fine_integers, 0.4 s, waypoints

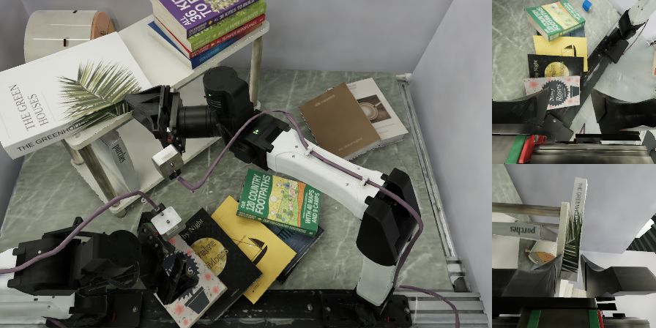R 287 184 370, 0 99 -11, -1 11 99, 37. L 55 100 192, 39 -75 -54, -77 -58 27, 83. Camera -180 6 957, 52 -4 -86, -1 -100 4
28696,18417,37010,-95,23353,20925,3728,5479,10040,19206,21398,-8738,9642,8302

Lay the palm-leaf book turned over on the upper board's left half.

28983,18193,37305,7,23178,20869,2595,5502,10045,19210,21406,-8729,9665,8372
